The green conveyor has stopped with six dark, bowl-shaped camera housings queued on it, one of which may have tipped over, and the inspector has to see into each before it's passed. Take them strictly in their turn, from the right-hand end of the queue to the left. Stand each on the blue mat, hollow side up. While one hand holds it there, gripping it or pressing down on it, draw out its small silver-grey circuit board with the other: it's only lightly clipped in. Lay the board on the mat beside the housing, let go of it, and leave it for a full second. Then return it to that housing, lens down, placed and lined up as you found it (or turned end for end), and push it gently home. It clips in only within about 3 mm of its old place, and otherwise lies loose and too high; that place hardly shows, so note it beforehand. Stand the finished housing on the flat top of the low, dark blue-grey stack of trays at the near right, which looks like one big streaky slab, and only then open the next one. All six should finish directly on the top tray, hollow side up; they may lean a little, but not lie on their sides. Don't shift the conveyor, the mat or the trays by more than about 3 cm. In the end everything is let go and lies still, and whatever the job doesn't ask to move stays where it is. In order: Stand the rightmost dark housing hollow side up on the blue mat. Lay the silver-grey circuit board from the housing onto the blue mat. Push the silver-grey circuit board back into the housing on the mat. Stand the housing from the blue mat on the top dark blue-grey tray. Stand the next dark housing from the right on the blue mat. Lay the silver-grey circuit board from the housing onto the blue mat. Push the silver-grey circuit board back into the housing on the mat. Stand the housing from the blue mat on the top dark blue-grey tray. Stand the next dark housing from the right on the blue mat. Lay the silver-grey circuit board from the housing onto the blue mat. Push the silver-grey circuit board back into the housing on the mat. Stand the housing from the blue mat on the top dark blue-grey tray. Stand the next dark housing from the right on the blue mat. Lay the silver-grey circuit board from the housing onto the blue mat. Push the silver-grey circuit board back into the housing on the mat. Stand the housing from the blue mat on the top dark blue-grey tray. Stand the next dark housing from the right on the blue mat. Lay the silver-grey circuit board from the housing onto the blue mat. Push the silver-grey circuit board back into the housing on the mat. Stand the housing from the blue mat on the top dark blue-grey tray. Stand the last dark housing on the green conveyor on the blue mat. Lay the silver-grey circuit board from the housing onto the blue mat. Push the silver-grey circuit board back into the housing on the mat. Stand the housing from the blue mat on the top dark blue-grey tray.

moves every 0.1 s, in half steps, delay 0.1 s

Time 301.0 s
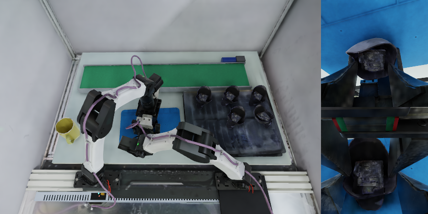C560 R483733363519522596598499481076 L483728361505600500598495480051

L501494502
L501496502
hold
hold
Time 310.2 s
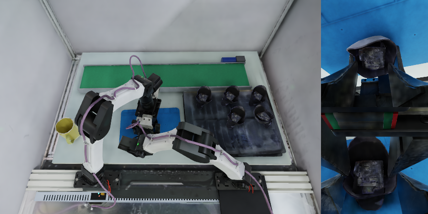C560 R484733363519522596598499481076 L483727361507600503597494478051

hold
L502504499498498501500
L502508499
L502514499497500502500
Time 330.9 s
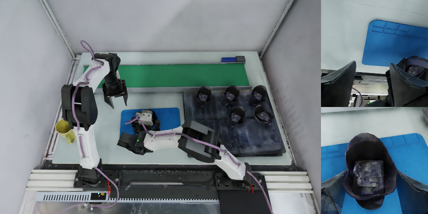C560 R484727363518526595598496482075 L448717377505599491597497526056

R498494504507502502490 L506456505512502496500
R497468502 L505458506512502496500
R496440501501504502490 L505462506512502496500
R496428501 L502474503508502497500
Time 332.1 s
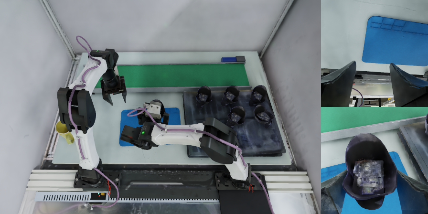C560 R497704362524523594597499475075 L448710378506600497597495524056

R585514503496512498490 L503508500
R606518500496512495490 L503508500
R579508505498512501490 L501506502
R575506506499512506490 L501504502
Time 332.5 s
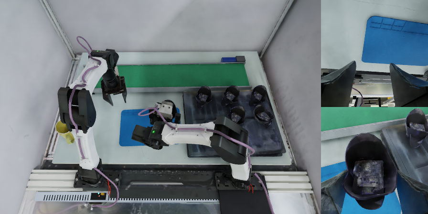C560 R508705361529523593596496472075 L448711378507600496597495524056

R574510505499510506490
R597518502497512500490
R575512503498510501490
R571508504498510501490
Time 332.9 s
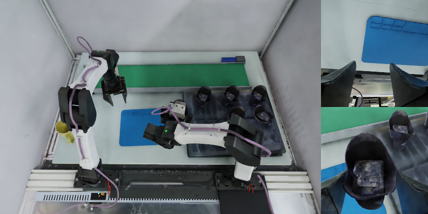C560 R522703362533522592594499466075 L448711378507600496597495524056

R574514502496508498490
R596520500494510495490
R575516503495508496490
R571516504496508498490
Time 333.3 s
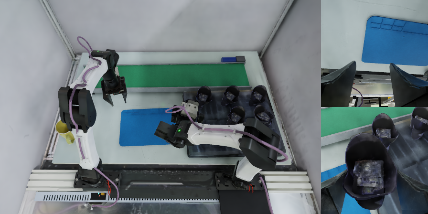C560 R532703361537522590593499463075 L448711378507600496597495524056

R570524503495506496490
R588534501494508495490
R567526502493506498490
R545538503494506499490
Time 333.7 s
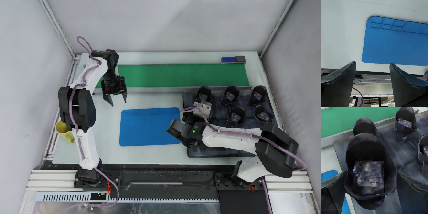C560 R545704361541521589591500458075 L448711378507600496597495524056

R525554504492504499490
R528572501489504496490
R528572501489504496490
R518560501490502497490
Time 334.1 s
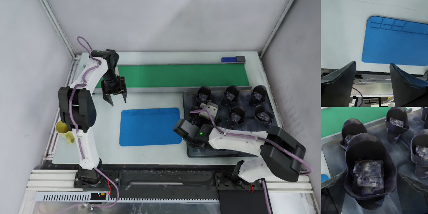C560 R550707361544520588589500455075 L448711378507600496597495524056

R508556501492500499490
R504552502492500499490
R503552500490500497490
R503552500490500497490
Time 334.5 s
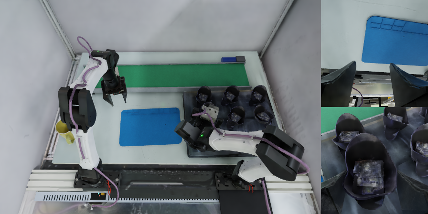C560 R551711361544520587589501455075 L448711378507600496597495524056

R504550499490500497490
R506550498490500497490
R506548498490500497490
R506542498489500498490
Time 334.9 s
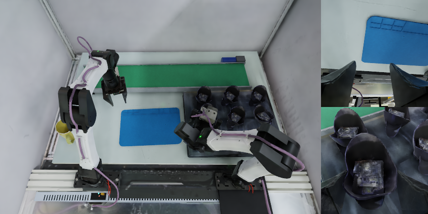C560 R551714362544520587589501455075 L448711378507600496597495524056

R506536498490500497490
R506534498490500497490
R508534497490500497490
R509534498490500497490
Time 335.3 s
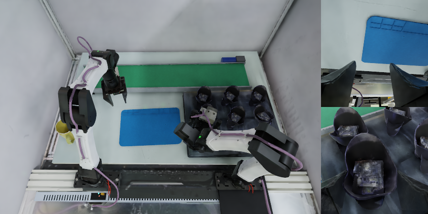C560 R551715362544520587589501455075 L448711378507600496597495524056

R510532497490500497490
R508530497490500497490
R500520497492498499490
R496512498494498502490
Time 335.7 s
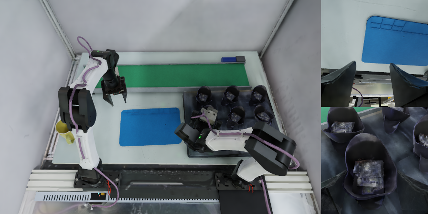C560 R553719361545522586589498454075 L448711378507600496597495524056

R497506500
hold
hold
hold
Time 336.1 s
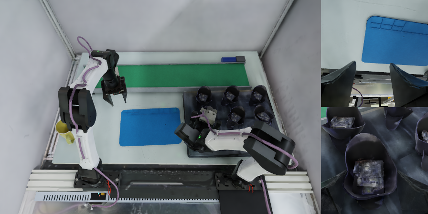C560 R552720361544524586589498455075 L448711378507600496597495524056

hold
hold
R500498500500500500514
R500498500500500500510
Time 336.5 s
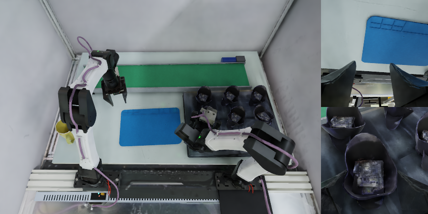C560 R552720361544524586589498455076 L448711378507600496597495524056

R500498500500500500509
hold
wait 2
R494480485
R484462469
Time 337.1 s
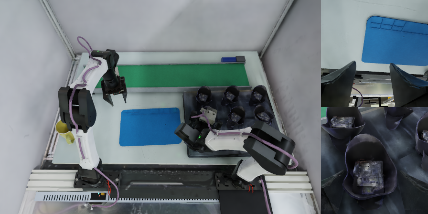C560 R552720361545524586589497455084 L448711378507600496597495524056

R475428456
R467400450
R485392451
R506398455502504493500
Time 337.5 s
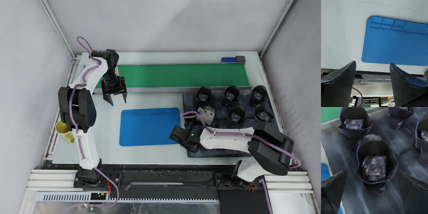C560 R546711357542526587590502456084 L448711378507600496597495524056

R521432469500506487500
R523460480500504487500
R516480488502502489500
R505486494501500492500
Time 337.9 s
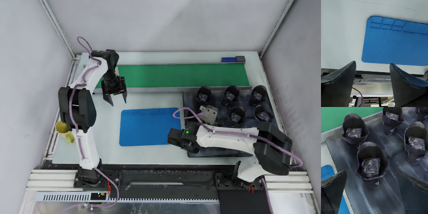C560 R547701353545526586588501453084 L448711378507600496597495524056

R498488497502498493500
R493488500504498495500
R491490502
R494490502
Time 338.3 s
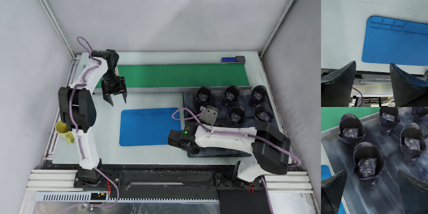C560 R548701352546525585588498453084 L448711378507600496597495524056

R497492502
R500494503
R500496503
hold
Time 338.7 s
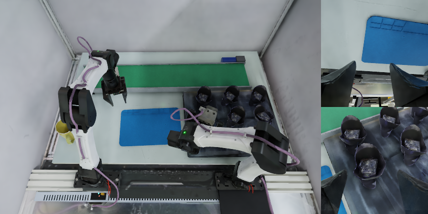C560 R547700352546523586588498453084 L448711378507600496597495524056

hold
hold
hold
hold
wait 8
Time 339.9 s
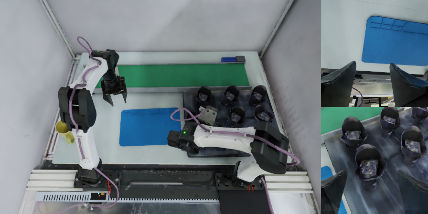C560 R547700352546523586589499453084 L448711378507600496597495524056

hold
hold
hold
hold
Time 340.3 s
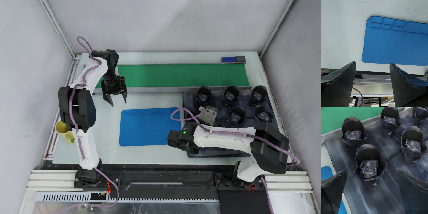C560 R547700352545523586589499453084 L448711378507600496597495524056

done
